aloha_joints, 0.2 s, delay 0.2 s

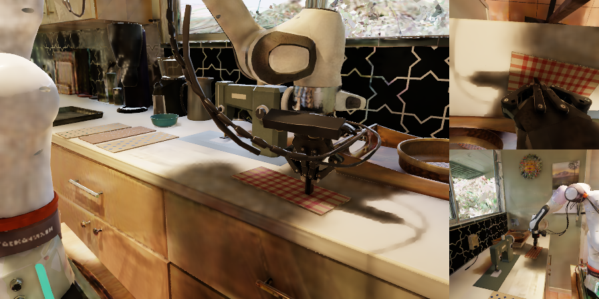R joints 5 10 -30 -132 12 143 -43, 482 -227 17, 4 0 -100, -14 99 -1, 0. Camera -74 -563 293, 65 70 -29, 73 -68 0
[0.081, 0.172, -0.525, -2.301, 0.203, 2.497, -0.748, 0.00]

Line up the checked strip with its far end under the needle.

[0.184, 0.053, -0.508, -2.471, 0.084, 2.537, -0.423, 0.00]
